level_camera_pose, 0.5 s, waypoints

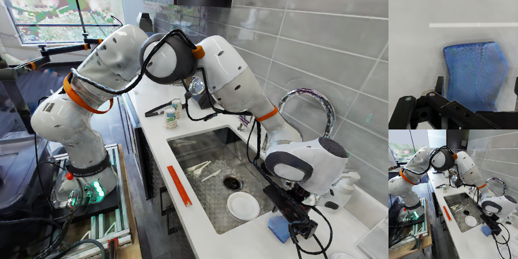R 336 618 352, -3 100 0, -40 -1 92, 89. Camera 811, 3 57 82, 100 -5 0
R584654338497600500460499592089

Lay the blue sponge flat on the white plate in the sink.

R586659338500600500459500591089
